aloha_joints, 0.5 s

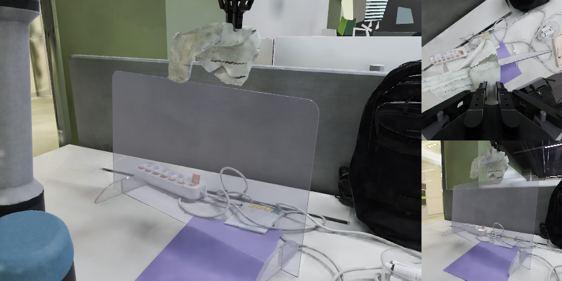R joints -205 -84 61 -67 -87 6, 521 -82 548, 1 5 -100, -52 -85 -5, 15. Camera -283 -409 555, 86 41 -31, 43 -90 0
[-3.583, -1.461, 1.062, -1.164, -1.516, 0.102, 0.18]

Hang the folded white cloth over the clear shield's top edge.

[-3.585, -1.501, 1.211, -1.274, -1.516, 0.101, 0.00]
